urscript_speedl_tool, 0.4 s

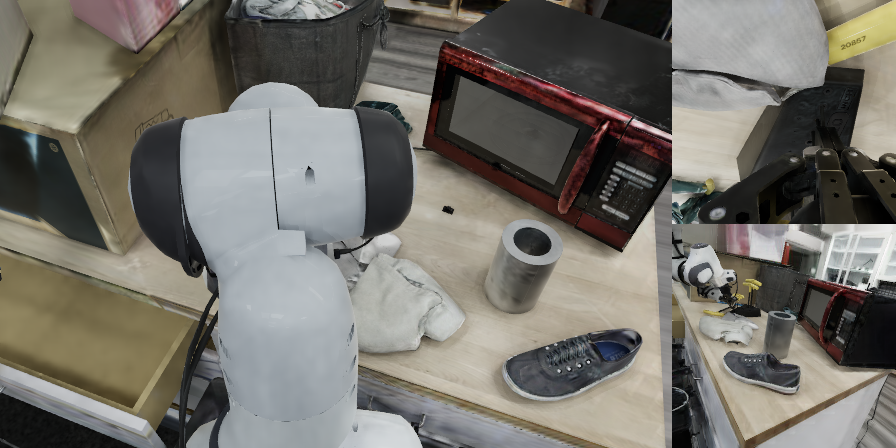R -98 799 710, -7 80 59, -99 0 -11, 2. Camera 854, 0 76 66, 100 1 0

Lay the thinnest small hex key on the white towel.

speedl(in_tool([-0.066, -0.009, -0.132, 0.07, 0.10, 0.05]), a=5)
rq_move(254)
